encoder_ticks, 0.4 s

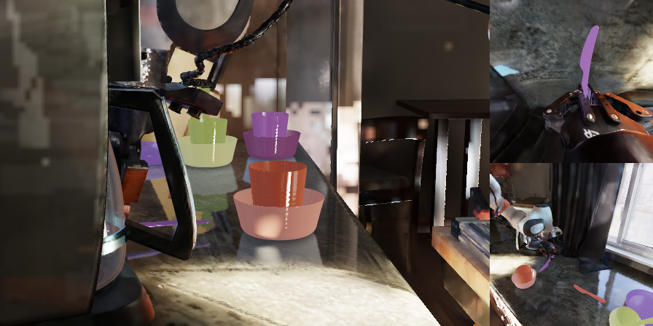R joints 36 24 -25 -116 19 146 -27, 621 124 29, 12 5 -99, -40 92 0, 17. Camera 479 1007 271, -2 -98 -19, -100 2 0
2452,2321,1760,728,2270,3706,1743,17

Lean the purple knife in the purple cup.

2427,2177,1689,675,2194,3649,1745,0
